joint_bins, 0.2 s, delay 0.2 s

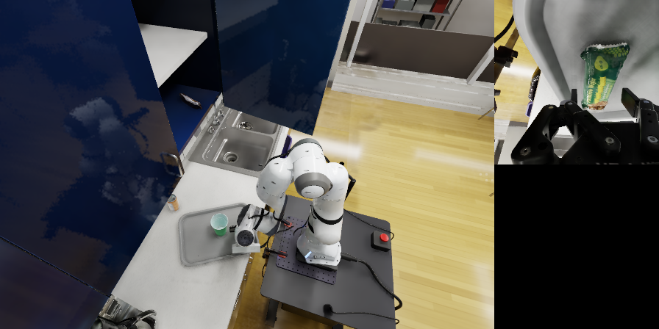R joints 9 9 5 -156 -76 144 151, 372 13 39, 22 -52 -82, 93 38 1, 64. Camera 163 588 1287, 20 -61 -76, -95 -30 0

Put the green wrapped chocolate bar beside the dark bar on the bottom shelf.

128 128 128 128 130 128 126 104
